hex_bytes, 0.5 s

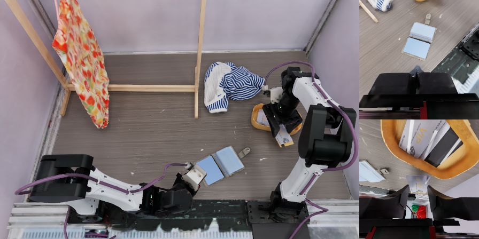R 349 881 448, -2 100 -3, 96 3 29, 54. L 30 902 261, 61 48 63, 72 0 -70, 0. Camera 960, -2 87 50, 100 3 0

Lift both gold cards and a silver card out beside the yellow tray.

6466F7B157F37FEC986EC800800800800800800FFF
